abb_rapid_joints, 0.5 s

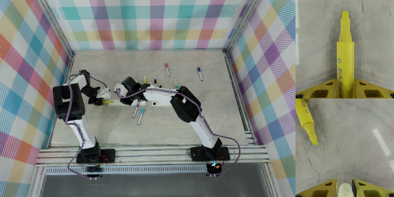R joints 53 132 99 -19 -8 -11, 333 172 39, 25 57 -79, 92 -39 0, 13. L joints 10 109 69 -54 21 101, 322 300 26, -1 -37 -93, -100 1 1, 14. Camera -188 32 982, 48 -1 -88, -2 -100 0
T_ROB_R: MoveAbsJ [53.5,132.3,99.2,-19.3,-8.4,-11.0], vmax, fine, tool0;
T_ROB_R: g_MoveTo 13.2;
T_ROB_L: MoveAbsJ [9.9,108.8,69.3,-54.0,21.3,101.1], vmax, fine, tool0;
T_ROB_L: g_MoveTo 14.2;

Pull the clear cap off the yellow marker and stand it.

T_ROB_R: MoveAbsJ [53.1,133.4,96.8,-18.6,-8.7,-12.4], vmax, fine, tool0;
T_ROB_R: g_MoveTo 35.8;
T_ROB_L: MoveAbsJ [10.0,112.2,67.7,-52.3,17.9,100.9], vmax, fine, tool0;
T_ROB_L: g_MoveTo 32.7;
